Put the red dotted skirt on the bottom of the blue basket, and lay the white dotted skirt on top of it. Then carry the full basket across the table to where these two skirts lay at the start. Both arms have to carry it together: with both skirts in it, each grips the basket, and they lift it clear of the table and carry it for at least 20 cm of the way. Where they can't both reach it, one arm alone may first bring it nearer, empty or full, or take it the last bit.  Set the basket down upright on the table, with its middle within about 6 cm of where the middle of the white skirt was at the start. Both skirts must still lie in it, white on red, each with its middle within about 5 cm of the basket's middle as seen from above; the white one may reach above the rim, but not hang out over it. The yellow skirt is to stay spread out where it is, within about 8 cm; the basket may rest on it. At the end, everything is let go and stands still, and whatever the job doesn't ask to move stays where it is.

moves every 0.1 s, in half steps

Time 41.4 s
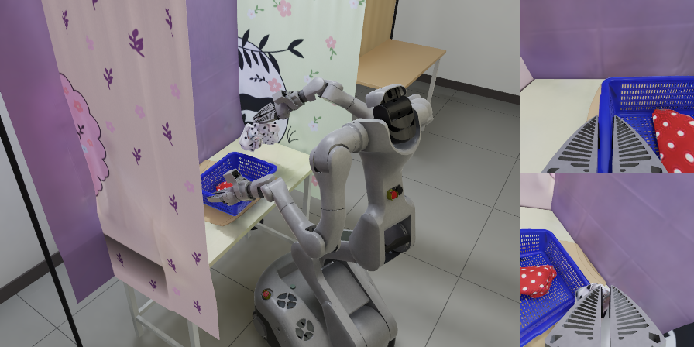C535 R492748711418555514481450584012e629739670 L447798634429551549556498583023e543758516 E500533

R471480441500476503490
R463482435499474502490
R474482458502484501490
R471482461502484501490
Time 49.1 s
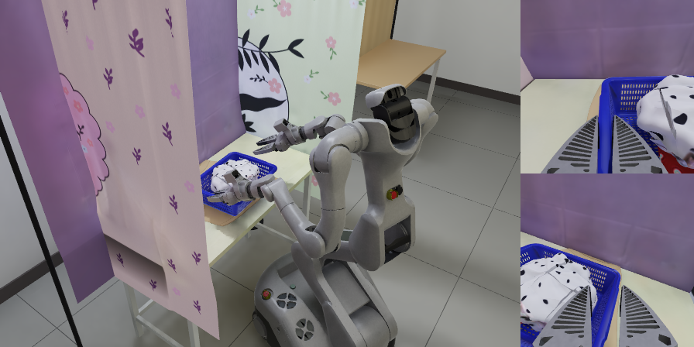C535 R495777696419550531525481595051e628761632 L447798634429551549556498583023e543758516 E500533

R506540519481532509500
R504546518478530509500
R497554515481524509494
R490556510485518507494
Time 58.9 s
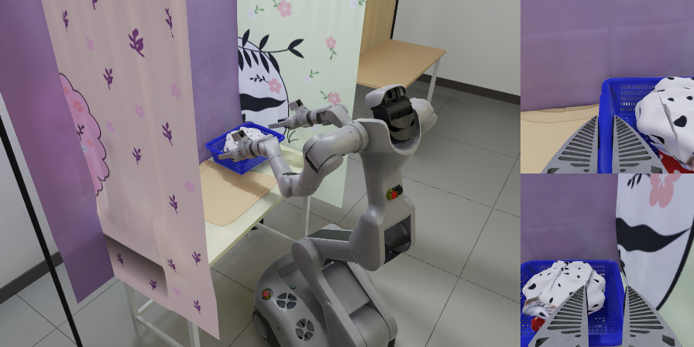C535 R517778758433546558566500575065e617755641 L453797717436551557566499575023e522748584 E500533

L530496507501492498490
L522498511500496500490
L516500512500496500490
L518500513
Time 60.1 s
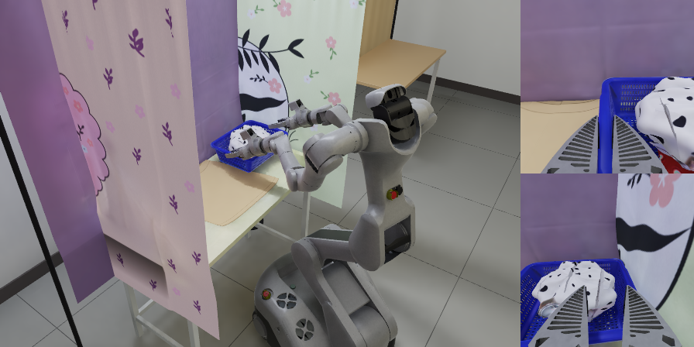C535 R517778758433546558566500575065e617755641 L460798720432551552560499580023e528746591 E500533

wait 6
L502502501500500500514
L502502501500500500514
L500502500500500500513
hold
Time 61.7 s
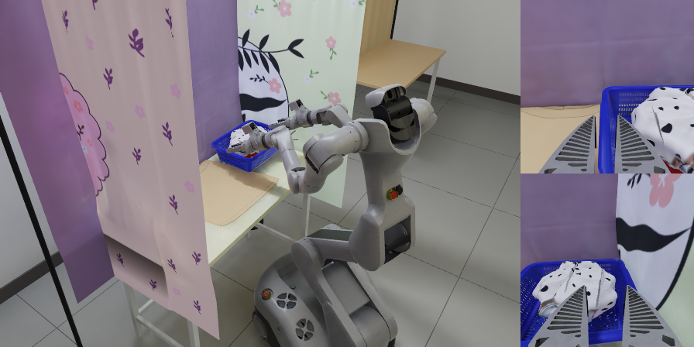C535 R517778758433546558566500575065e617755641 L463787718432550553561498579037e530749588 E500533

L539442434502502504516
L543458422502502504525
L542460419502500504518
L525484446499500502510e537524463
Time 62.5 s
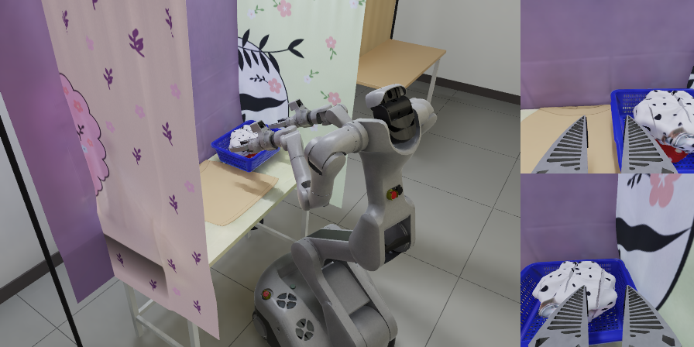C535 R517778758433546558566500575065e617755641 L471777703431547555562498579064e539757576 E500533

L498502496
hold
hold
hold
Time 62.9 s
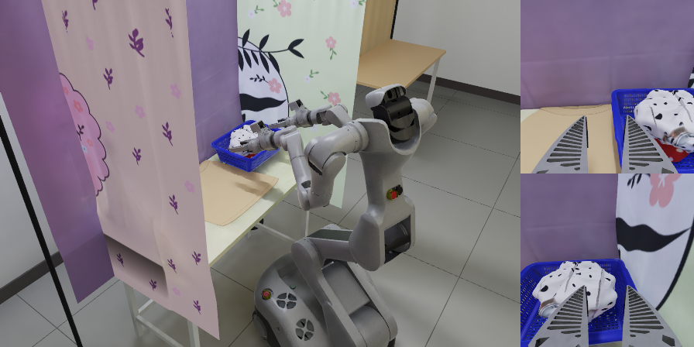C535 R517778758433546558566501575065e617755641 L471777703431547555562499579064e539757576 E500533

hold
hold
hold
hold
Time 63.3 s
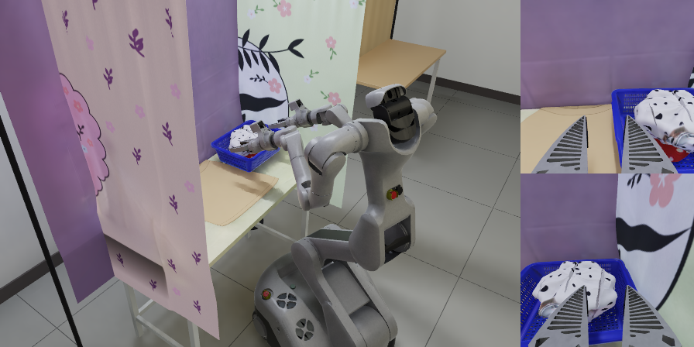C535 R517778758433546558566501575065e617755641 L471777703431547555562499579064e539757576 E500533

hold
hold
hold
hold
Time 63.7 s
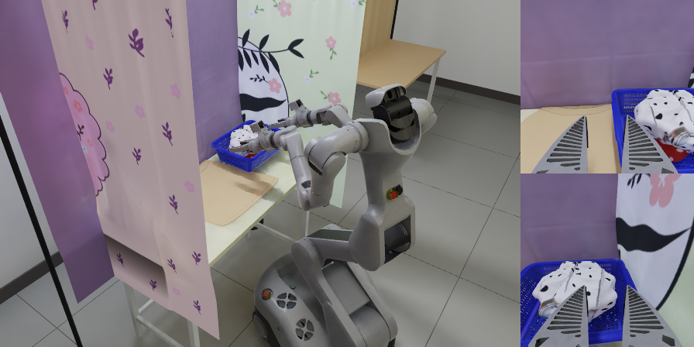C535 R517778758433546558566501575065e617755641 L471777703431547555562499579064e539757576 E500533

hold
hold
hold
hold
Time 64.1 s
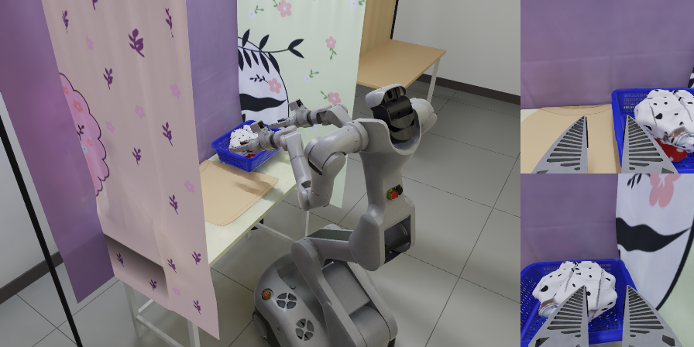C535 R517778758433546558566501575065e617755641 L471777703431547555562499579064e539757576 E500533

done
